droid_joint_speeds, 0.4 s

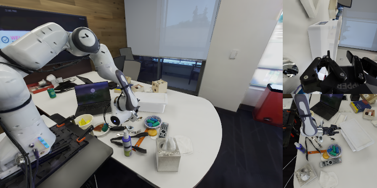R joints -4 59 -17 -117 157 101 -80, 648 -155 127, 97 14 -20, 18 10 98, 55. Camera -55 -627 654, 75 47 -46, 52 -85 -2

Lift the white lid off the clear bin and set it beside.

[-0.12, -0.02, 0.09, 0.01, -0.07, 0.03, -0.07, 0.36]
